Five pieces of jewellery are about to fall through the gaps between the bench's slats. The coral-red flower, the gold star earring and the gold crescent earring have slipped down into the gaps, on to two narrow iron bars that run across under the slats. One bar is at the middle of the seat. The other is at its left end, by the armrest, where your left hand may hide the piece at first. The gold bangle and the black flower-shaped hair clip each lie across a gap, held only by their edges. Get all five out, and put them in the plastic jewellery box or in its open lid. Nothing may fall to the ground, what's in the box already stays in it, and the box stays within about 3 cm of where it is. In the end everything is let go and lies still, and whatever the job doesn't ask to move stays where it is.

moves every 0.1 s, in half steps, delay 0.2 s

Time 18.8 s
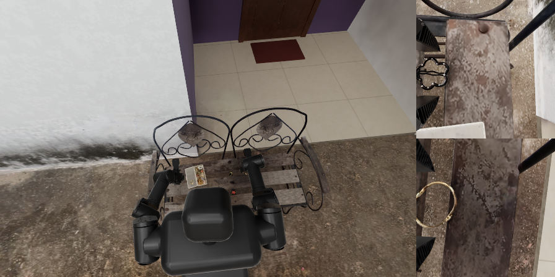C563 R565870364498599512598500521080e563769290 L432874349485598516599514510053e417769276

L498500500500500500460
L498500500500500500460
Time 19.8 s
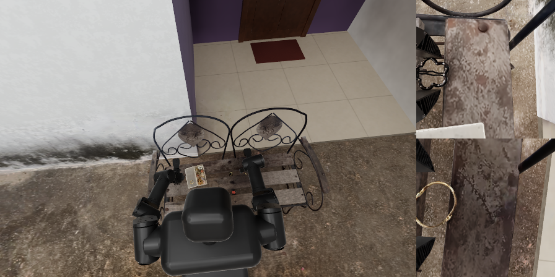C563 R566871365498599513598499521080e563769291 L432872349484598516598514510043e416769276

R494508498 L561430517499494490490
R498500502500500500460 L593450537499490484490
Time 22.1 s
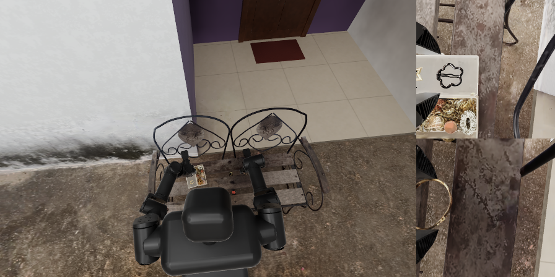C563 R563868363498599512598500520064e564769289 L456855355497599513598500520052e425770279

R386468473509514509490 L452438395525506506500e417500352
R381486459507514510490 L448444390525506508500e415480352
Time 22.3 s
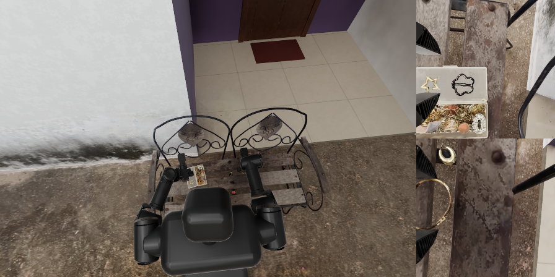C563 R552861362496599515599502515064e558772284 L451845344496597523598500518052e416773262

R380494455507514510490e488516445 L450442389525508506500
R387496462507516508490 L449442387525508506500
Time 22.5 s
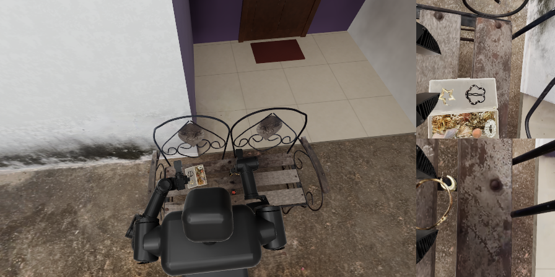C563 R542860359494598517599504512064e553774280 L447841337494595529599501517052e409773251

R377496467507516508490 L447442388525508506500
R368498480507516510490 L454446391520506504500
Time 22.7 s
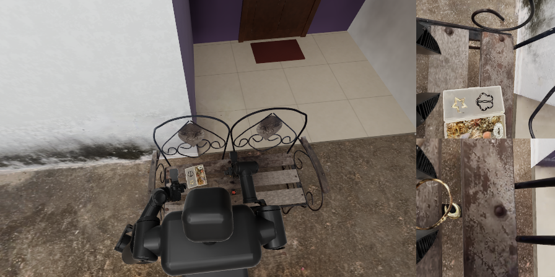C563 R531859356492598520600506507064e552775275 L442835326493592538599501514052e401768236

R371500492507516510490 L456450397519506507500e445380380
R374500507507516510490 L475472436510504503500e475426430
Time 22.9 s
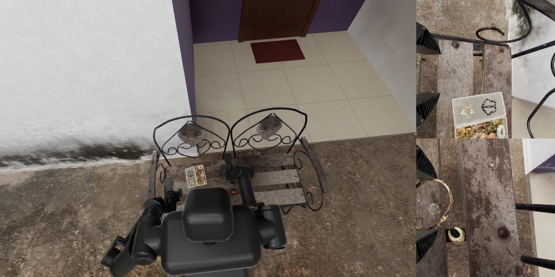C563 R519858354491597523600509501064e551776272 L436829316493588547599502512052e393758223

R375498519507514510490 L494494468
R382498531507512508490 L494498498
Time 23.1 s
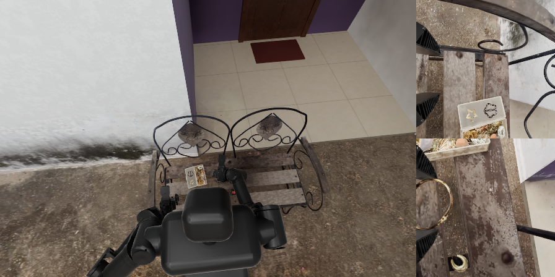C563 R506858353489596526599513495064e550776272 L433824308492585553599503510052e388749213

R390500530506512506490 L496498502
R417512522506510504490 L496500502
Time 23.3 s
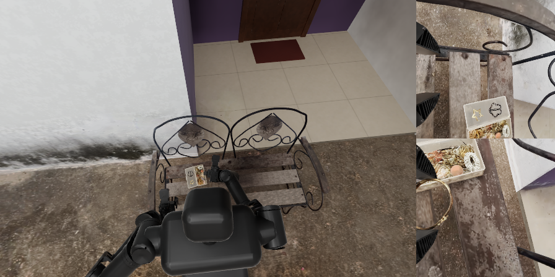C563 R494858356487595529598517489064e548775276 L433824305492585552599503510052e388746210

R443524514506504502490 L498500502
R464536507504502502490 L498500502
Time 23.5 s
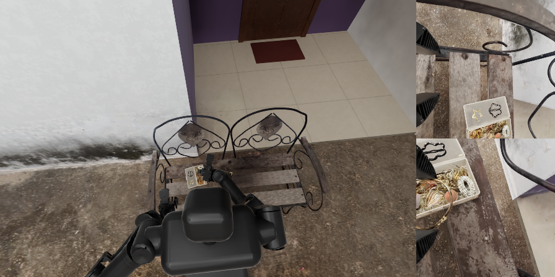C563 R483858358486594531597519485064e546773281 L432824305492585552599503510052e387746210

R472538506
R486524503502502498514
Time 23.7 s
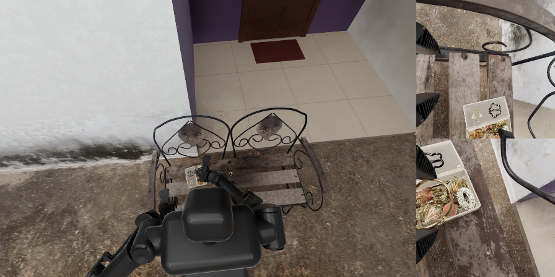C563 R477862359485593533596521483064e544771287 L432824305492585553599503510052e387746210

R499506508502500496509
R500498506502500500507
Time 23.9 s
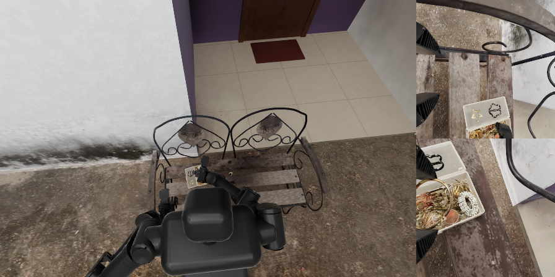C563 R476866359486593533596521483064e542770290 L432824305492585553599503510052e387746210

R500496506
R500498504
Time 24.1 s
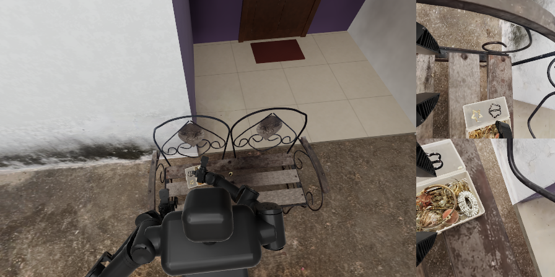C563 R475866359486593533596520483071e542769291 L432824306492585553599503510052e387746210

hold
hold
